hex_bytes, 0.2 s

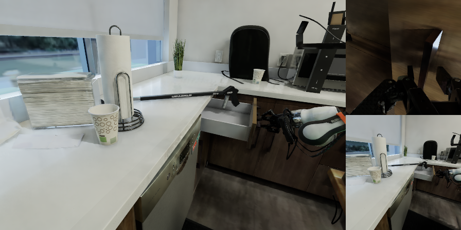R 517 422 877, -57 47 67, -46 -86 21, 36. Camera 309, 1 40 92, 100 -3 0

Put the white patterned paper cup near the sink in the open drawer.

800806806800800800937
